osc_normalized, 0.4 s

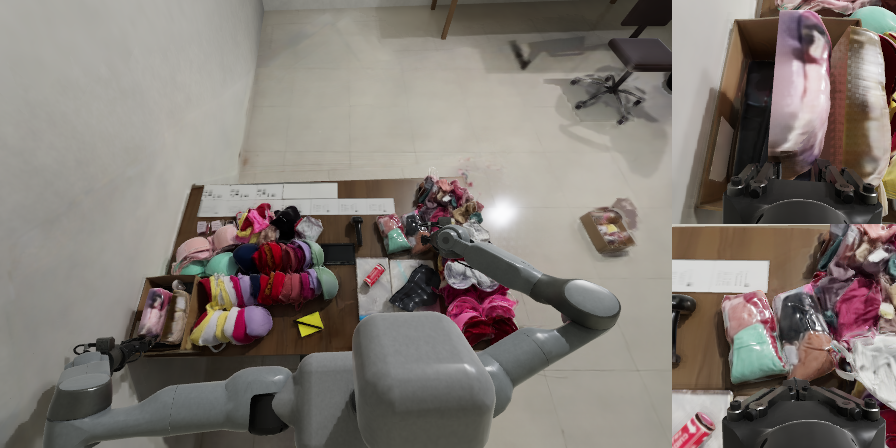R 534 -320 223, 42 0 -91, 0 -100 0, 0. L 202 764 166, 46 -1 -89, 1 -100 1, 35. Camera 40 55 1326, 47 -1 -88, -4 -100 -1

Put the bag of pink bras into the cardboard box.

[0.000, 0.000, 0.000, 0.000, 0.000, 0.000, 1.00, 0.003, -0.004, -0.171, -0.001, -0.004, -0.006, -0.17]
